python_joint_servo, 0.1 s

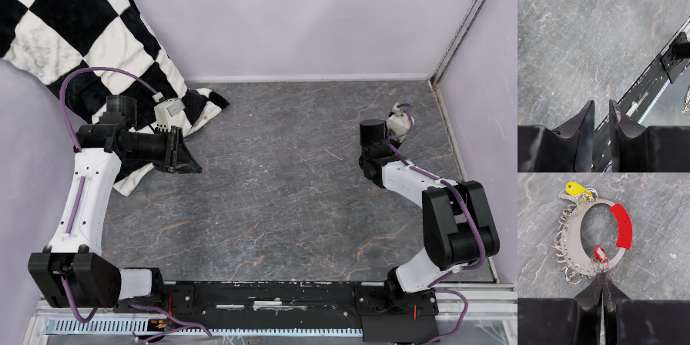R joints 12 92 47 5 39 30, 403 -313 94, 72 -48 -50, -58 -81 -5, 1. L joints 0 76 76 -65 50 12, 251 181 256, 29 -76 -58, -51 -63 58, 13. Camera -164 9 963, 49 3 -87, 1 -100 -3
right.servo_j([0.202, 1.599, 0.824, 0.083, 0.678, 0.520])
right.gripper.move(0.001)
left.servo_j([0.003, 1.320, 1.330, -1.126, 0.865, 0.201])
left.gripper.move(0.013)

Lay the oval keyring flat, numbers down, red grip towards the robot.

right.servo_j([0.307, 1.715, 1.002, -0.287, 0.857, 0.844])
right.gripper.move(0.000)
left.gripper.move(0.012)
